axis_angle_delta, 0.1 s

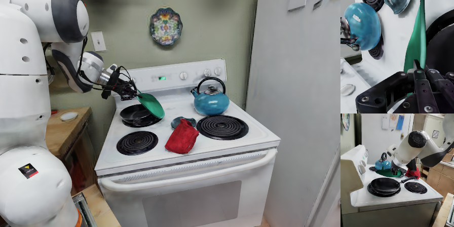R 492 377 142, 68 -40 -62, -51 36 -79, 2. Camera 73 -405 443, 56 71 -43, 76 -65 -9

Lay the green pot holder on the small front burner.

position: -0.6 -0.7 2.4; rotation: -0.92 0.03 -0.38 2.8; gripper: 0.0
